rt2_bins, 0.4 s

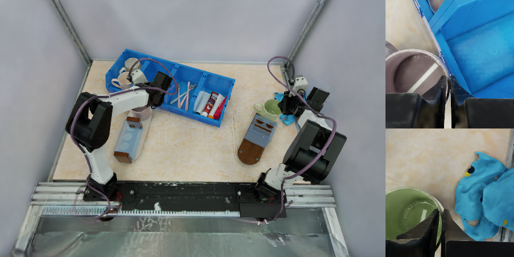R 375 -424 125, 84 18 -51, 22 -98 2, 7. L 416 199 105, 65 53 -54, 69 -71 14, 5. Camera -184 -14 874, 49 -1 -87, 1 -100 2

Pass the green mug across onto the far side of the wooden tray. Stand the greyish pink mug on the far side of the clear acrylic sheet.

0 129 127 130 128 127 128 175 128 128 129 128 128 128 184
